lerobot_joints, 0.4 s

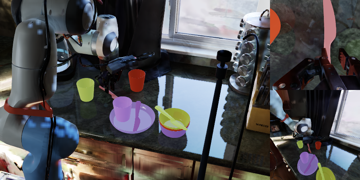R joints -3 17 4 -124 -2 140 -57, 560 9 30, -2 0 -100, -85 52 2, 27. Camera -547 -463 889, 77 25 -59, 30 -95 0
{"j1.pos": -3.0, "j2.pos": 16.6, "j3.pos": 3.8, "j4.pos": -123.9, "j5.pos": -1.7, "j6.pos": 140.1, "j7.pos": -57.1, "grip.pos": 31}

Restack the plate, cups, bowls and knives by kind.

{"j1.pos": -3.0, "j2.pos": 19.0, "j3.pos": 3.7, "j4.pos": -123.7, "j5.pos": -2.0, "j6.pos": 143.3, "j7.pos": -57.3, "grip.pos": 31}
